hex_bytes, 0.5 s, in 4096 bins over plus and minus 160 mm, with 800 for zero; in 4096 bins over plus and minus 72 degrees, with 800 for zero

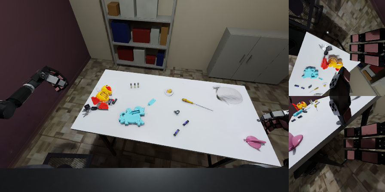R 781 756 405, -42 19 89, 25 96 -9, 24, tips -23 93 160, -34 114 144, -40 137 122, -37 155 96. L -479 538 531, 75 4 66, 46 -73 -49, 50, tips -24 -98 157, -28 -149 164, -34 -170 139, -32 -188 111. Base. Camera 738, 0 77 64, 100 0 0

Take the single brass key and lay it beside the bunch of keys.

8027FB8077FF80B805EDF82580A7F581779D7A380A72273E80D72574C800800800800800800985800800800800800800800800800800800800800800800
